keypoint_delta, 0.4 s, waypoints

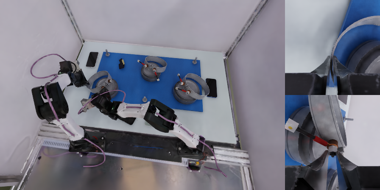R -246 825 472, -48 39 79, -9 -91 40, 15. L -382 880 558, 14 81 57, 93 -30 20, 5. Camera 937, -1 88 47, 100 1 0

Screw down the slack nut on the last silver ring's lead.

R500498495485480502508516497 L500501499496501500505498502
